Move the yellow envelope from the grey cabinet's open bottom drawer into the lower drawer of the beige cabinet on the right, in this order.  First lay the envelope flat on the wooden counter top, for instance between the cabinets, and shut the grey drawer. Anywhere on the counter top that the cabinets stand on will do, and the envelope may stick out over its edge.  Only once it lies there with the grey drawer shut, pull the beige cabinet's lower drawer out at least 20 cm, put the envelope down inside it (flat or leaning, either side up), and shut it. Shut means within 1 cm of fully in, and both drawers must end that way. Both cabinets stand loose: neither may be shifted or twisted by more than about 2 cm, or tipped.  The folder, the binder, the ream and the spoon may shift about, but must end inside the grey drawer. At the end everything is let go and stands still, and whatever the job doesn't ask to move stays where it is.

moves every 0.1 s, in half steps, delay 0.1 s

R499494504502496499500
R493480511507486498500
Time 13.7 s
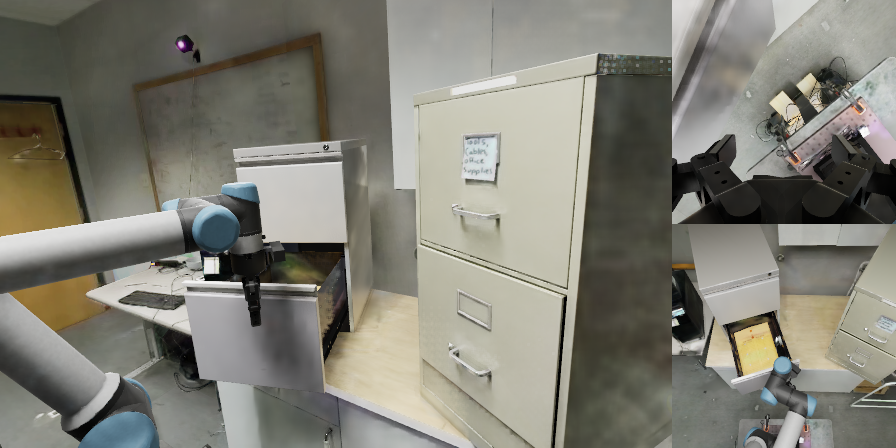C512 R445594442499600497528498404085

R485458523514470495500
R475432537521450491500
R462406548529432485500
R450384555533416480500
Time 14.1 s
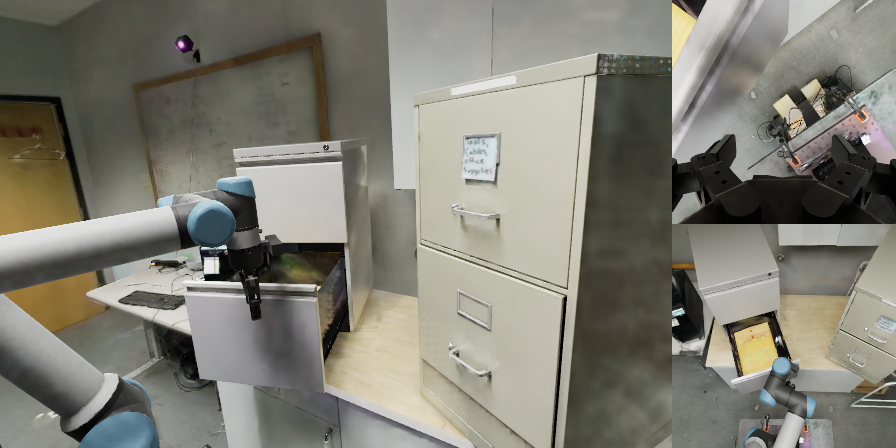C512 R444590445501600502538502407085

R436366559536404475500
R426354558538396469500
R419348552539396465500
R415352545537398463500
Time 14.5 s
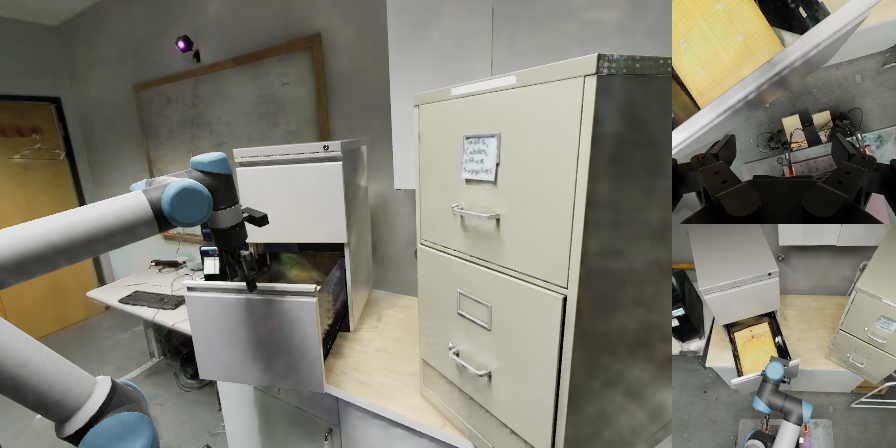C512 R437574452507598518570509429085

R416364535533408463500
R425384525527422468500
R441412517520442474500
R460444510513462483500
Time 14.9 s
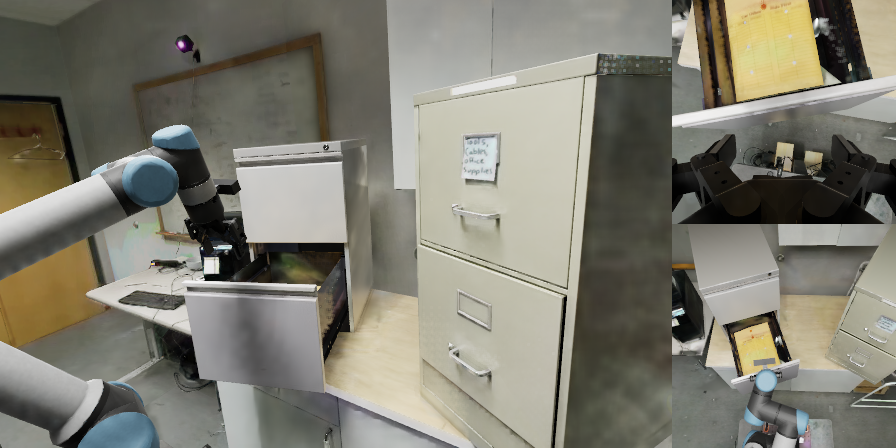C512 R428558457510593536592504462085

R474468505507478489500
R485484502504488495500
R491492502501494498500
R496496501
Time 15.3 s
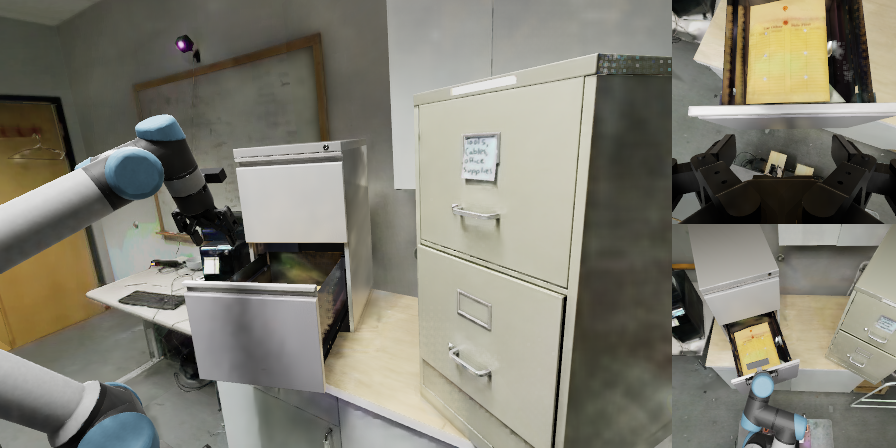C512 R424553457511591541596500473085

hold
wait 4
R507506504
R521514520497500503500
R546528544492500506500
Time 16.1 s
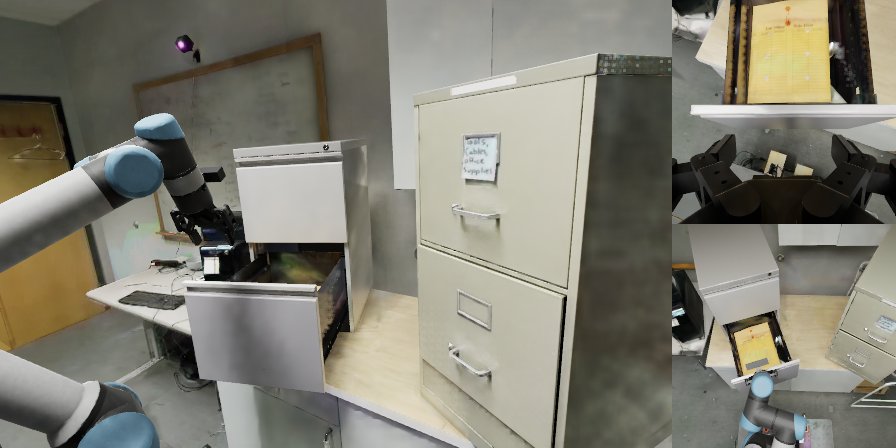C512 R424552458510591541597500475085

R573548572485500508500
R598572602480500511500
R618604630473500513500
R628636652469500514500
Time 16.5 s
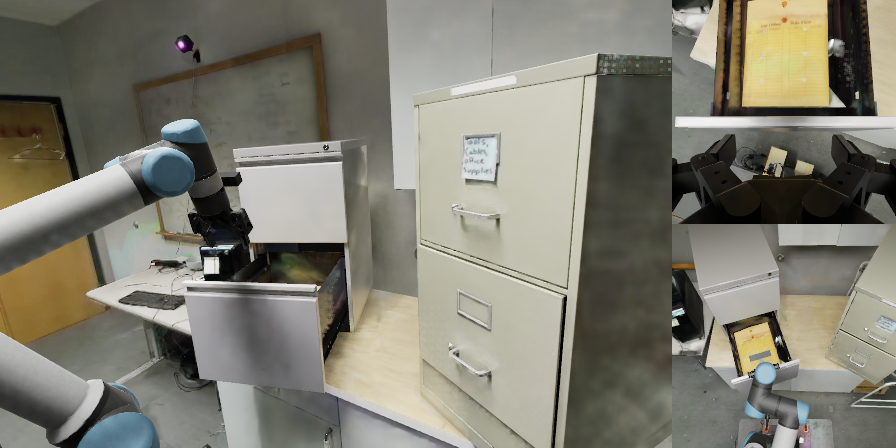C512 R431557465507593536597502475085

R632670669467500514500
R600642633474500512500
R591664637473500509500
R581686636471498509500
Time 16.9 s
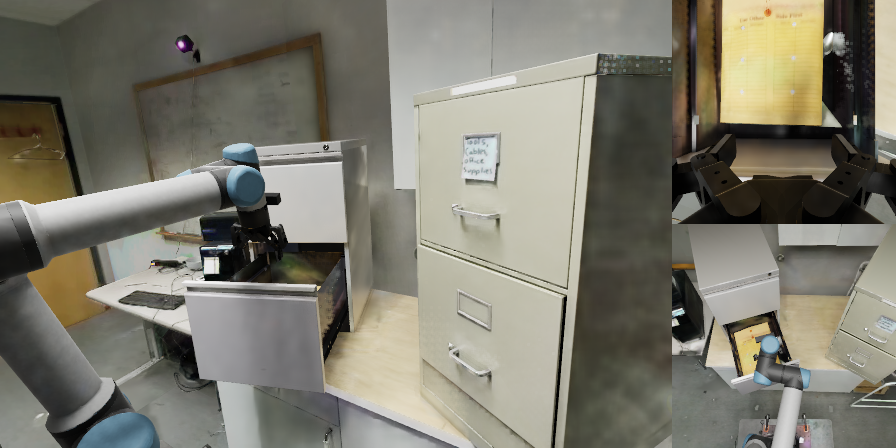C512 R446574483501597523597505475085

R573710641469498508500
R555672609475498508500
R545678602476498506500
R533670590478498504500
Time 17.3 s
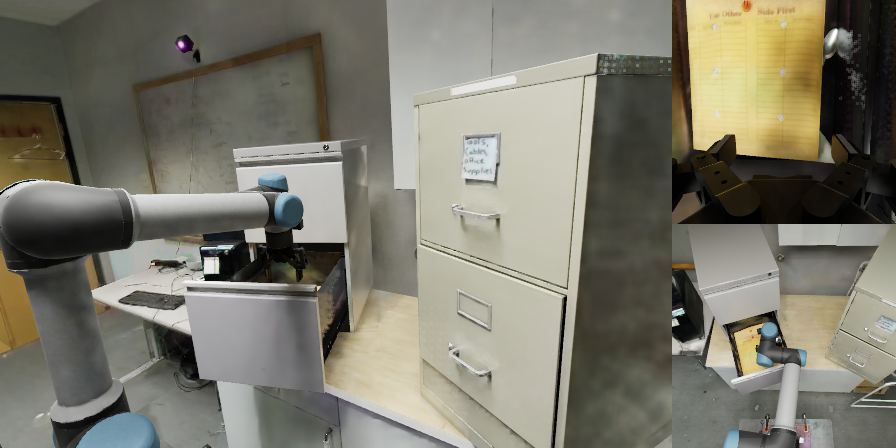C512 R455596499497599512597506475085

R526660578481498503500
R518632561485500502500
R512592541489500501500
R508554525
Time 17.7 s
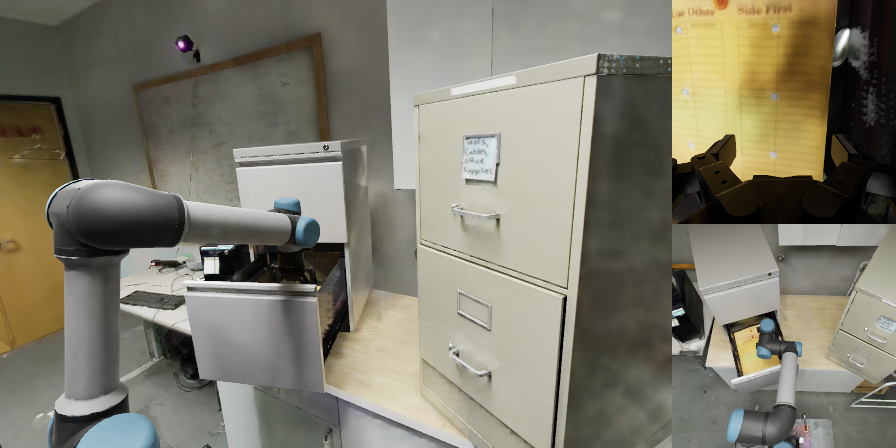C512 R458615508495600503597505476085

R505528514
R504512507
R503506503
R503502503
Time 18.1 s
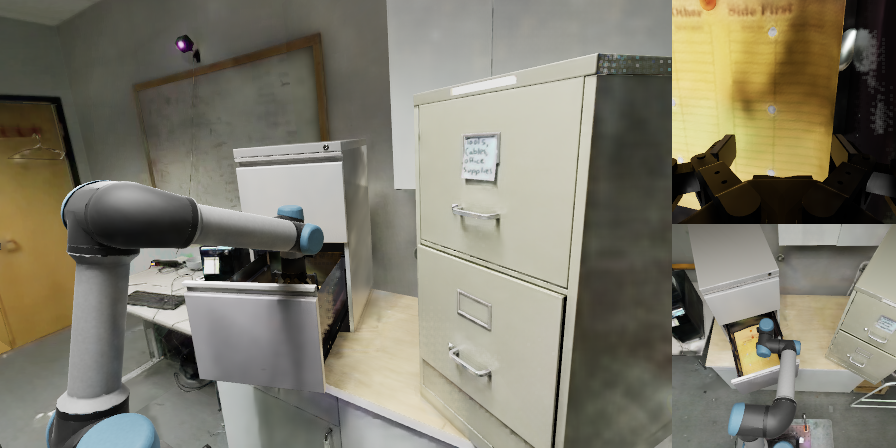C512 R459620510495600501597505476085

hold
hold
hold
hold
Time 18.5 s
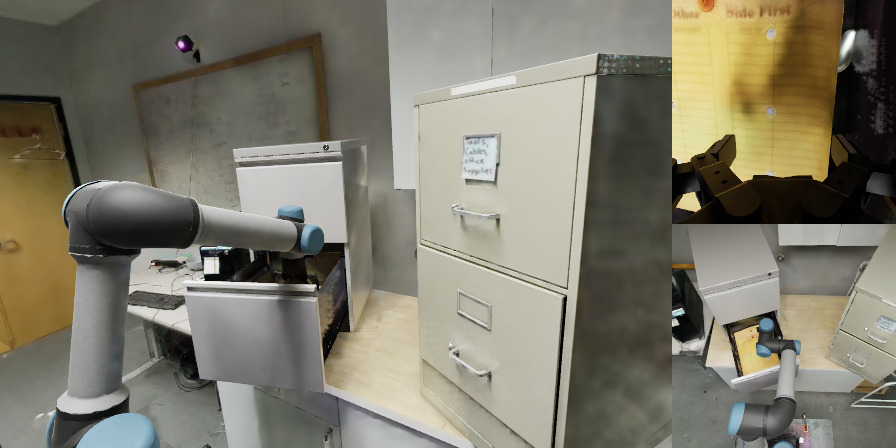C512 R459620511495600501597505475085

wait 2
R503508497501500504500
R507518496502500507500
R512526493503500511500
R515532492503500513500
R513536491503500513500
R513538491503500513500
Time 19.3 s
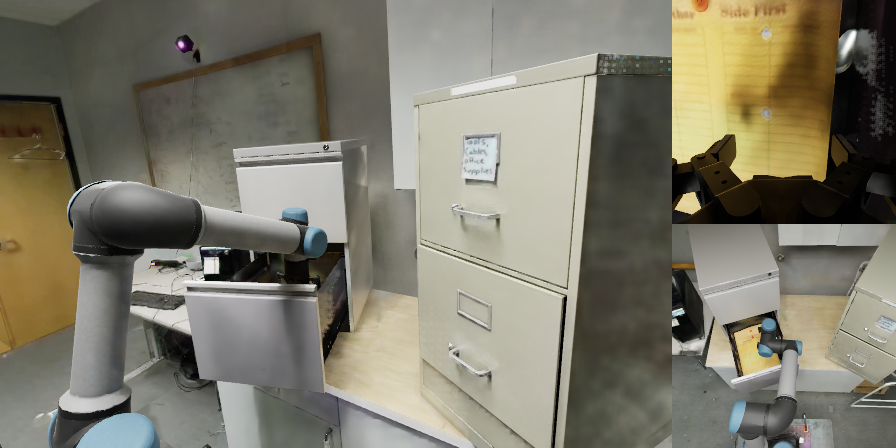C512 R460622510492600502597509475085

R508538494503500511500
R504538495503500511500
R497526497504500516500
R490516497505500520500
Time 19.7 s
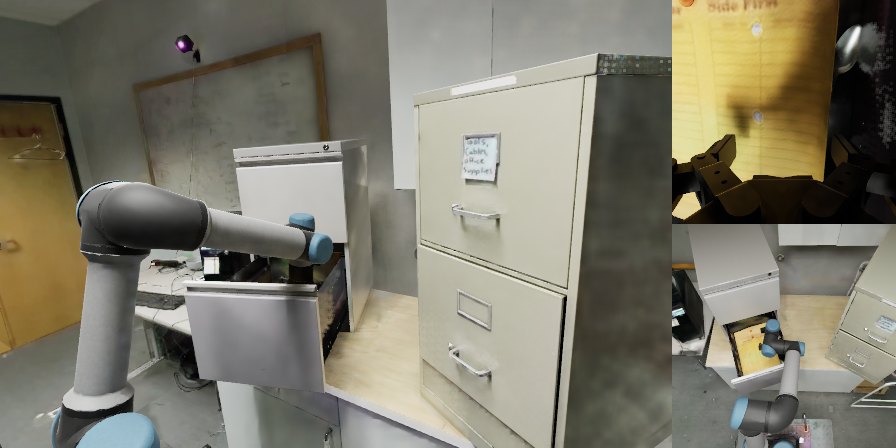C512 R461626510487599504596513475085

R486506498506500524500
R484500500505500526500
R483496502507500529500
R483494502507500529500
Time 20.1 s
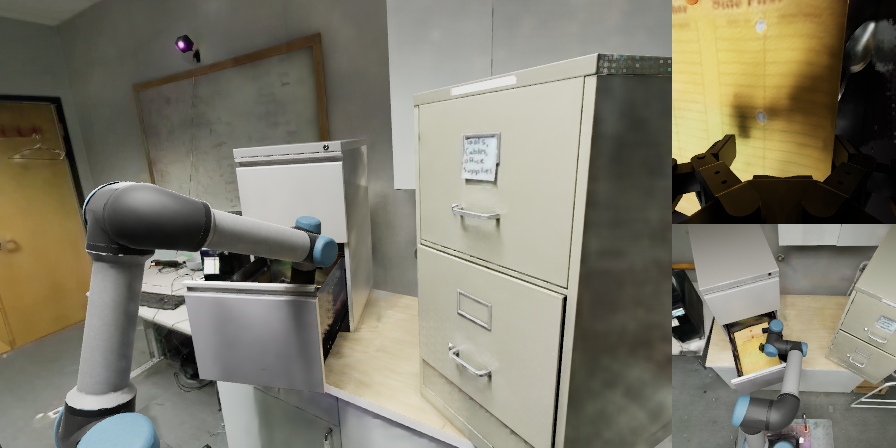C512 R460628510478597506594522476085

R482490503507500529500
R482490503507500527500
R485484502506500522500
R487482503507500521500
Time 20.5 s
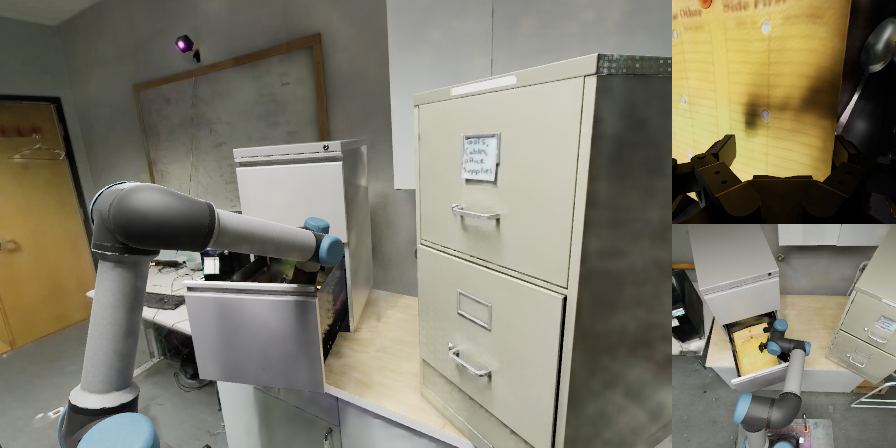C512 R457626511467594508591534477085

R489476501506502516500
R491474502506502514500
R492470500507502512500
R489466501507502512500
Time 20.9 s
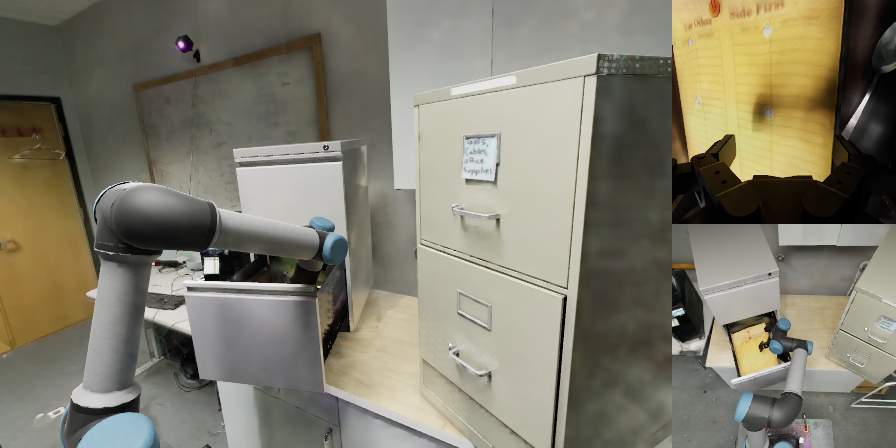C512 R456624511461591511589541477085

R487462501509502511500
R485458502509504511500
R483456502511504513500
R481454503513504514500
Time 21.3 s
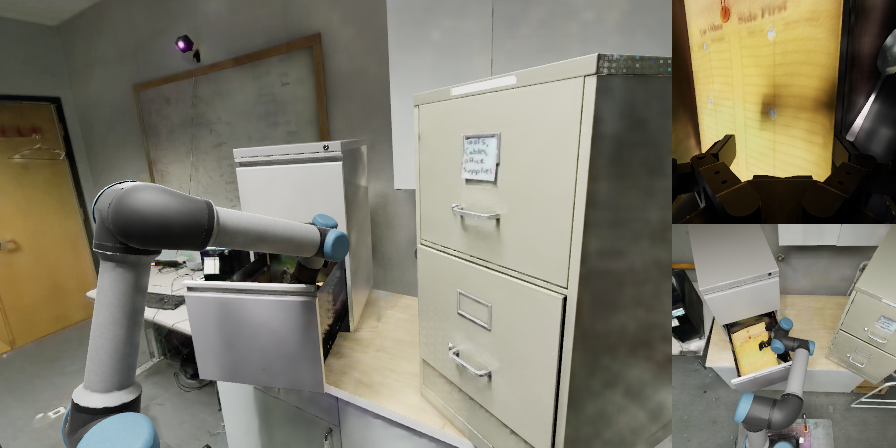C512 R456620511457589514587545478085

R481450503515504514500
R481450503514506516500
R480448505514506516500
R478450504516506519500
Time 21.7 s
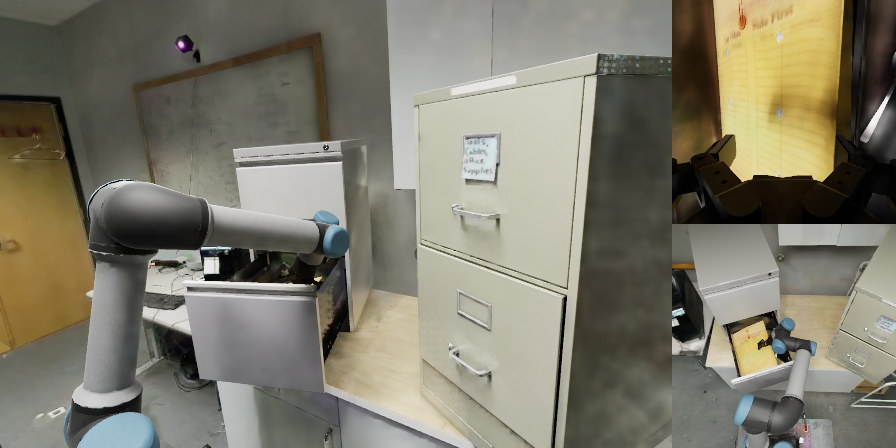C512 R453615512453586520583551479085

R476450504515506521500
R474452505514506523500
R470454504514506523500
R468456504512504524500
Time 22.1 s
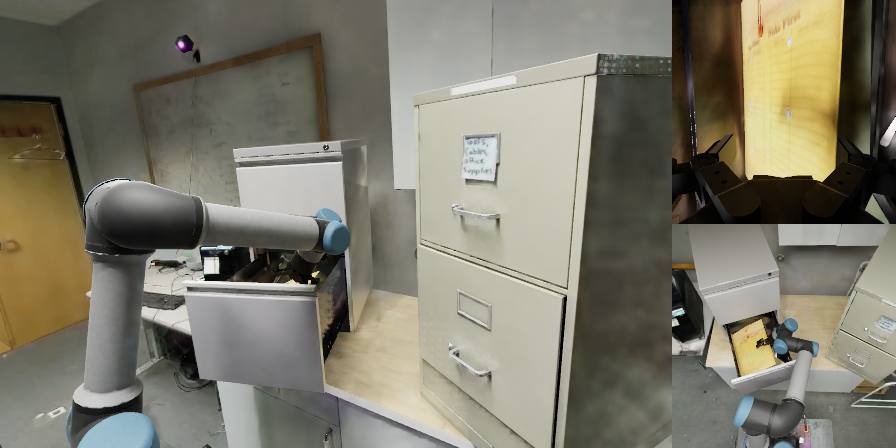C512 R451610513446580526578559480085

R467456506512504524500
R465458505510504525500
R474468503507502519500
R482476503505502512500
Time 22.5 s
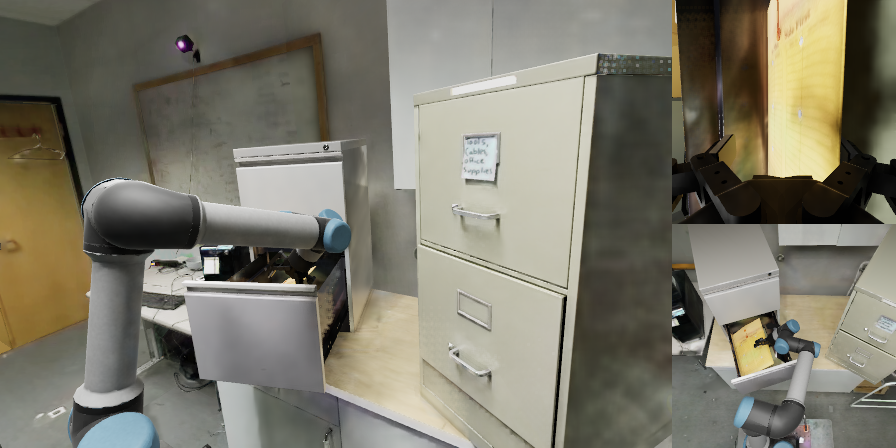C512 R447605514439573530572567481085

R491484502504502507500
R496488499
R498492499
R499492498
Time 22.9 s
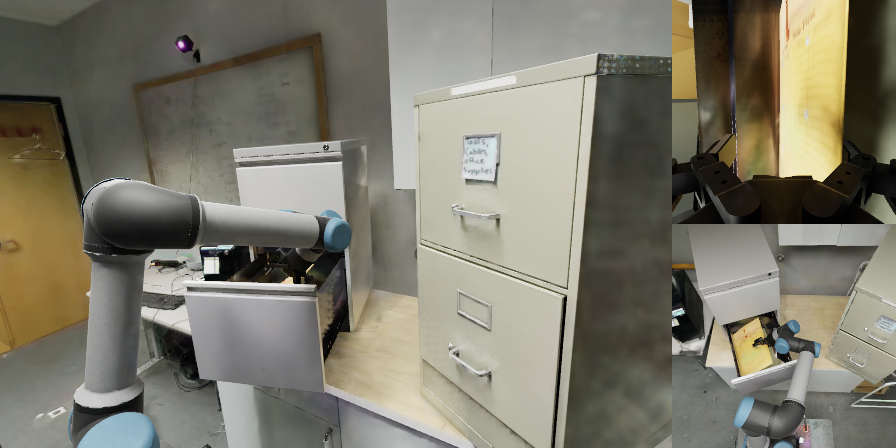C512 R445603514436570532569571482085

R499496498
hold
hold
hold
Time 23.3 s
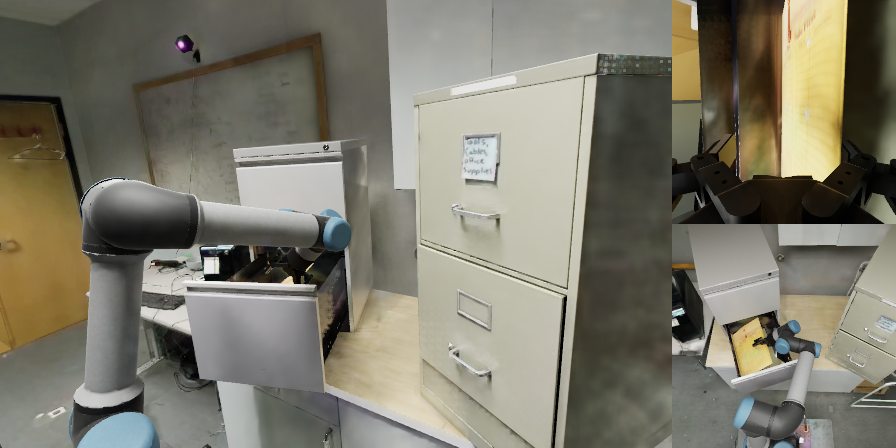C512 R445602514436570533568571482085

hold
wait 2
R502500501499500502460
R502500501501500504460
R500500500502500507460
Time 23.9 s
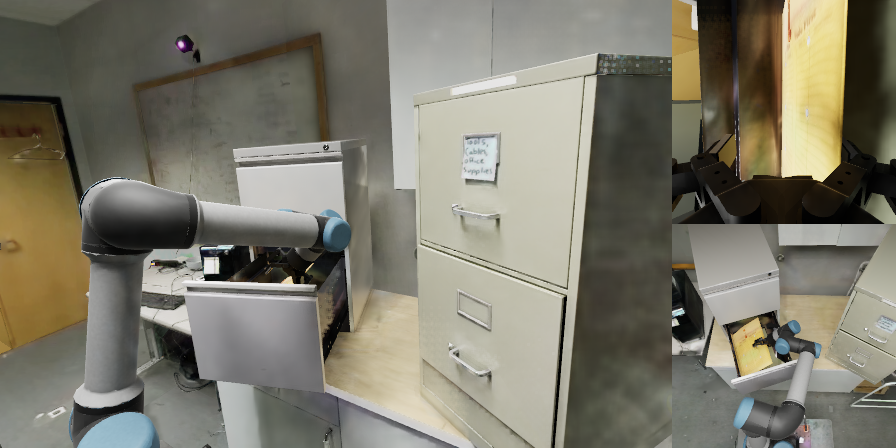C512 R445602514436569533568571482085

R502498501502500509490
R501498502502500509460
R501498502502500509460
R501498502504500509460
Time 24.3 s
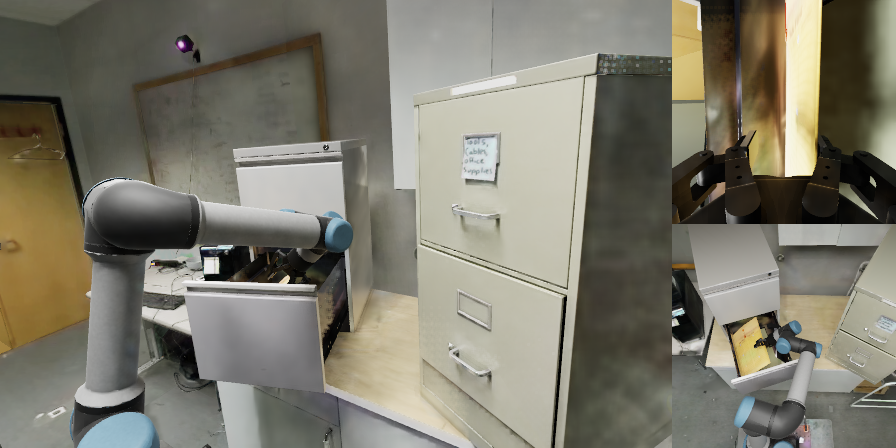C512 R445602514434567533566573483046

R501498502504500509460
R501500502502500509460
R501500502500500506470
R501500502501500504485
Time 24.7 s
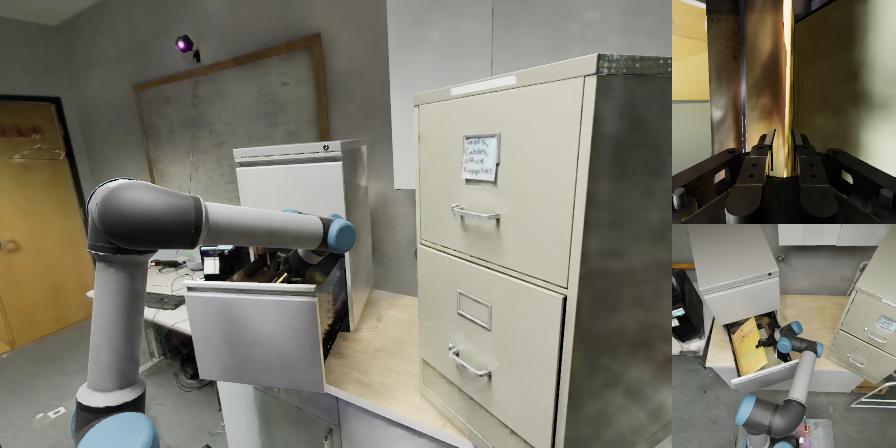C512 R445602514431564534563576484012

R501500502499500502491
R499500502500500500491
R499500502500500500491
hold
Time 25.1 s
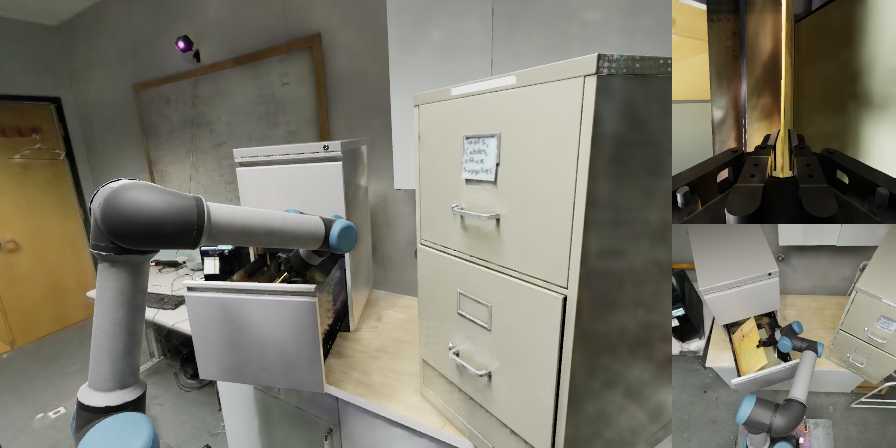C512 R445602514431564534562577484009

hold
R505490497501500502491
R510480492502500507491
R515472490502500509491
R520466487503500511491
R525464484503500511491
R528462483501502513491
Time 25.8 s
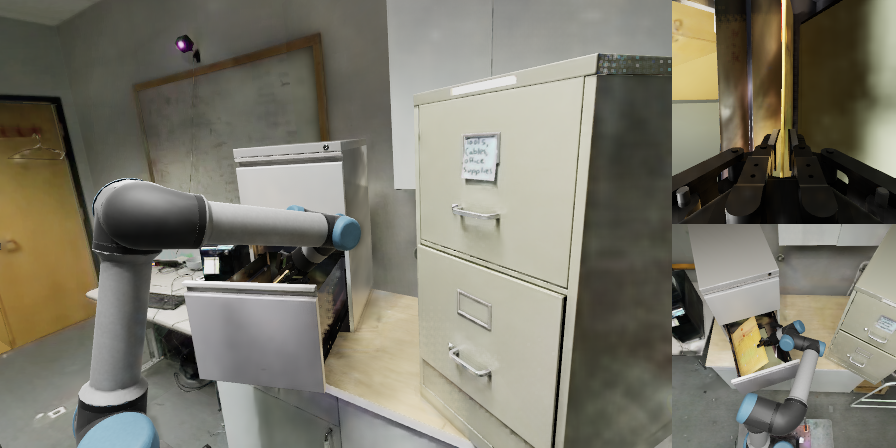C512 R447599513428561534560579484009

R530462481500502515491
R530464481498504514492
R531464479498504516492
R533466480496504515493
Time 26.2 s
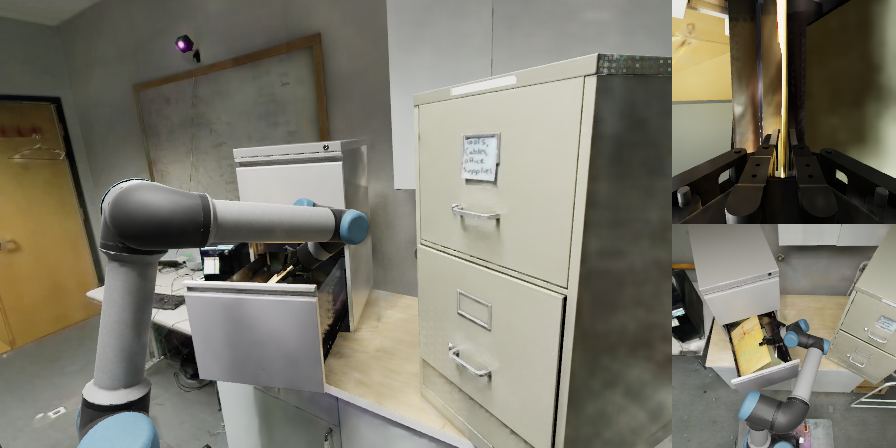C512 R450594511425557535555582484008

R533466478495506517493
R535466479495506519493
R536466477494508521493
R534466476494508521493
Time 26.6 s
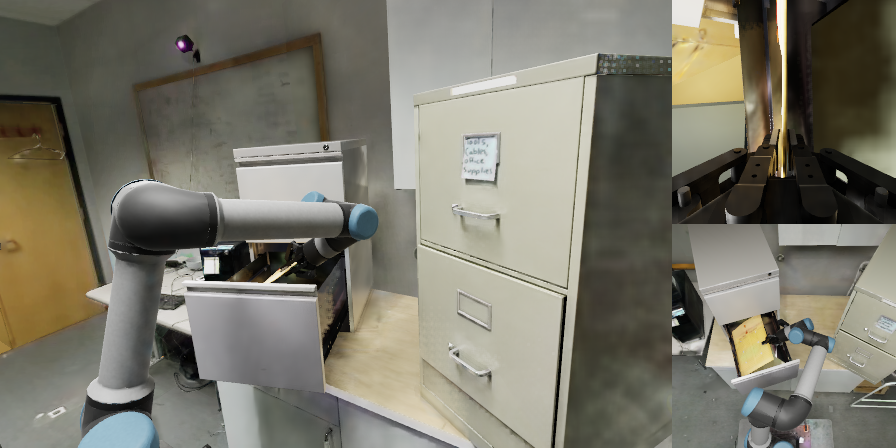C512 R453590509422552536548586481008

R534466476493508525493
R532466476493510527493
R530466473491510531493
R528466473490512535493
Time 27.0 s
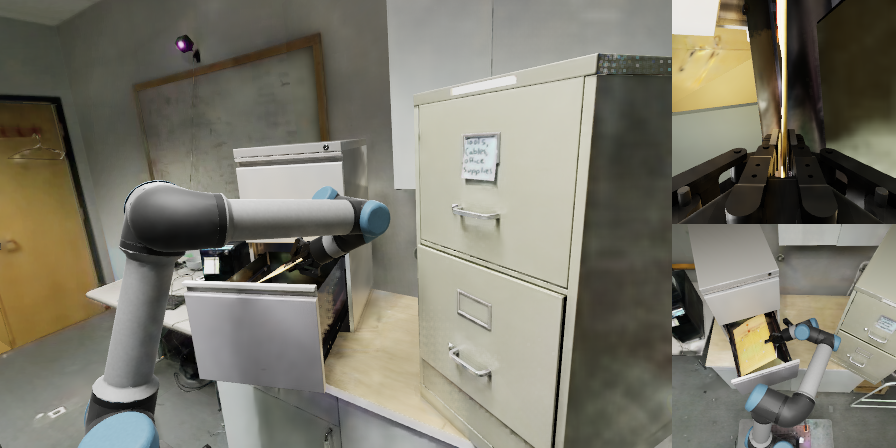C512 R457586506418544537538590477008

R525464470492514537493
R521464468491516541493
R513462466493516542493
R508462465493516540493
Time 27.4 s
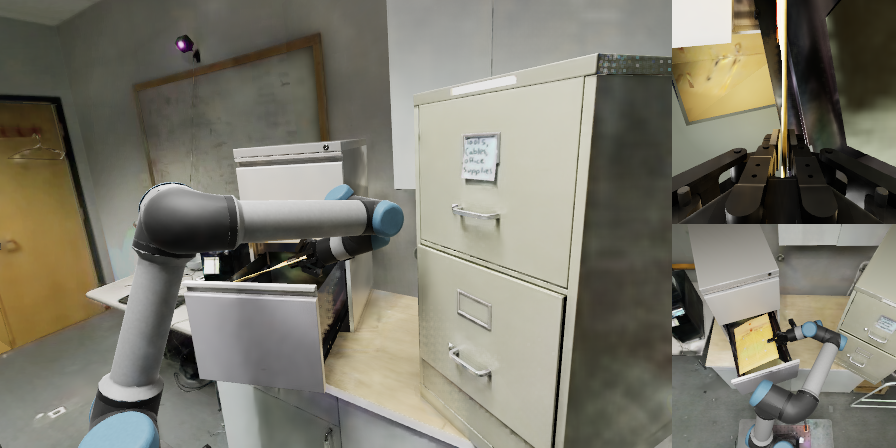C512 R460582503415533540523593472008

R502464463494512536493
R498466462495506532493
R497468460496500528493
R495470457497494526493
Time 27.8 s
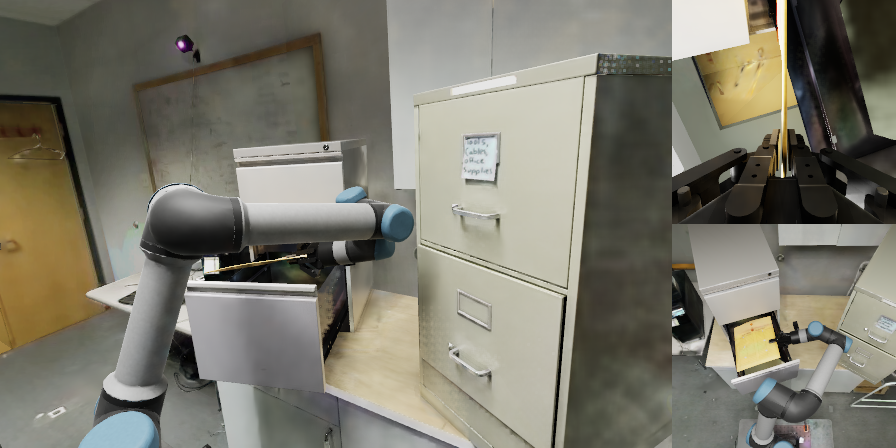C512 R460577499413520544506595469008

R496476464499492520493
R496482470500492515493
R498488479502492509493
R498492483500494506493
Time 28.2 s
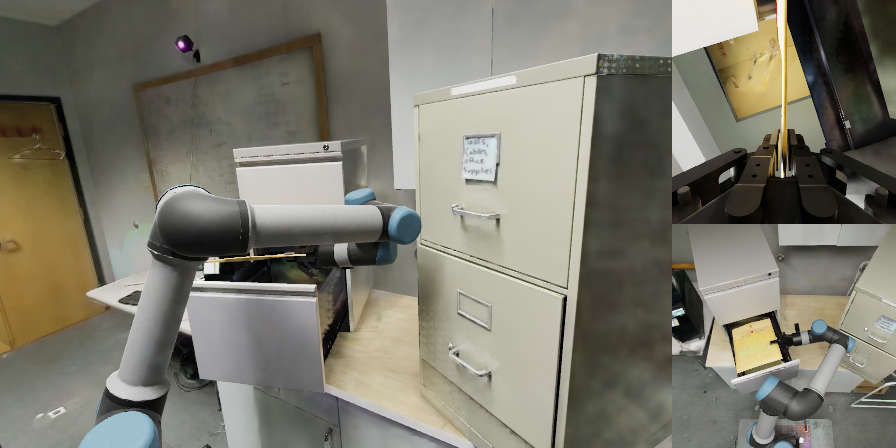C512 R459574495410512542498595468008

R500494485501494504493
R499496487
R501496488
R501496488501496502493
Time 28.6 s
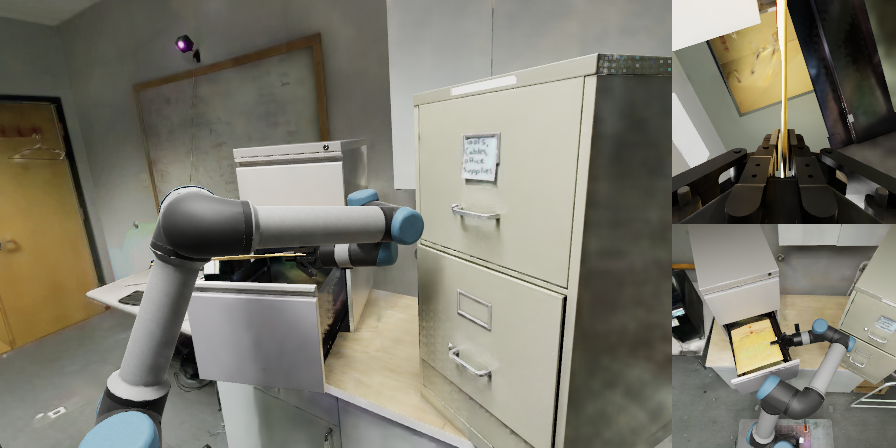C512 R459573494409510540497595468008

R501496488
R501496488501496504493
R499496487
R499496489
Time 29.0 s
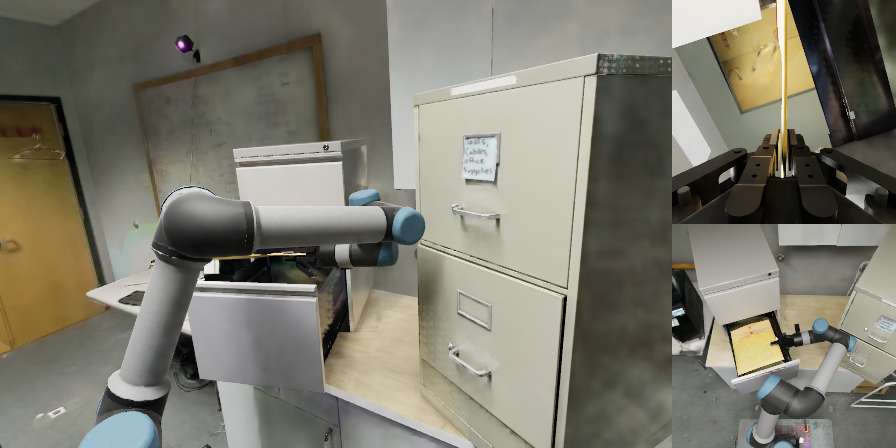C512 R459573493408509539496595469008

R501498490
R500498492
R502500494
R502500494
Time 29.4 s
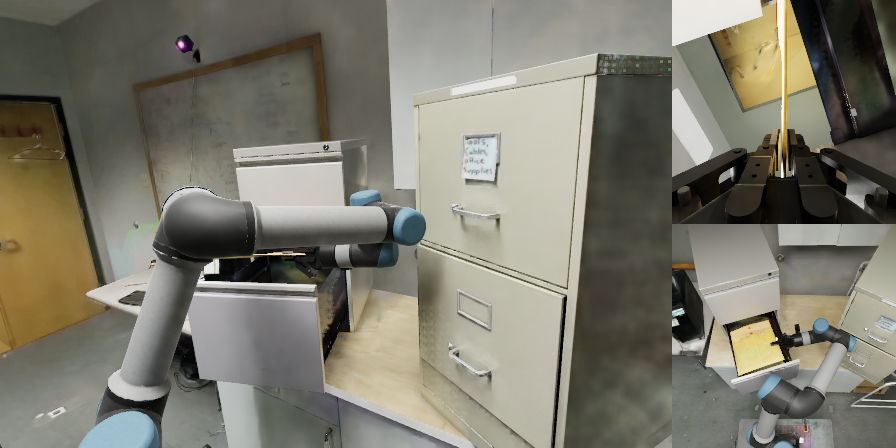C512 R458573492408508538495595468008

R502500494
R502500494
hold
hold
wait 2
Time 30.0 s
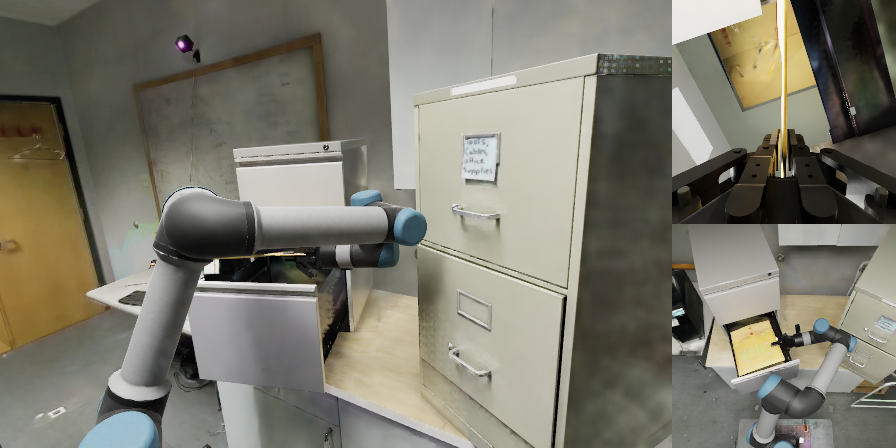C512 R459573492408508538495595469008

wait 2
R502494494504500499493
R512478472518504495493
R522458444537508487493
R532440415555512482493
R535428397567516475493
R531426396568518473493
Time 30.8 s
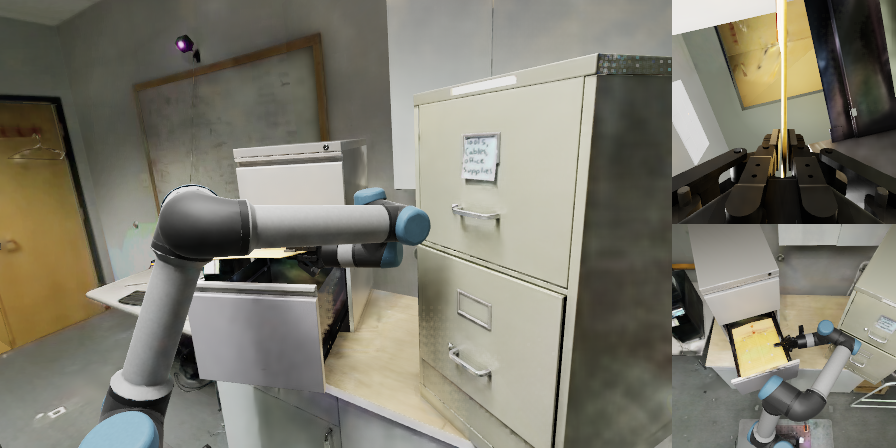C512 R461569486409507542498598481008

R522438413556516476493
R513456439540512484493
R506472462524506490493
R501484480512504495493
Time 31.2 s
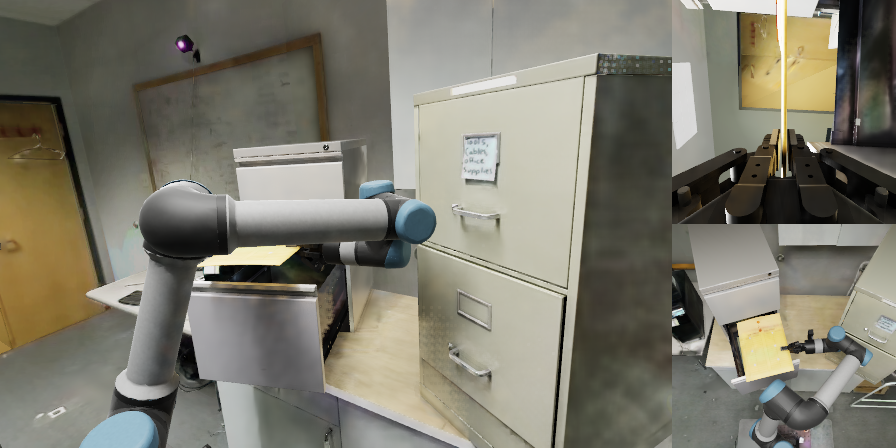C512 R464561475413504549507600505008

R501490490507502498493
R499494496
R499496498
hold
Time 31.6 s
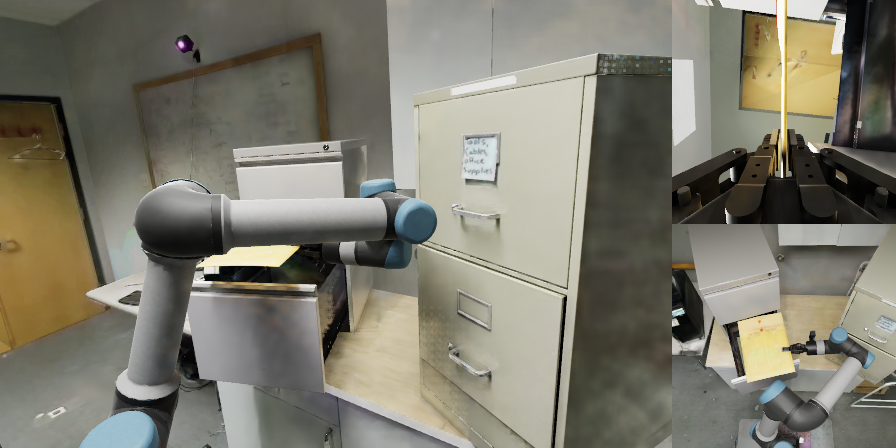C512 R465560474413503550509599509008

hold
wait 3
R513508491
R541526464503508503493
R583550419509516507493
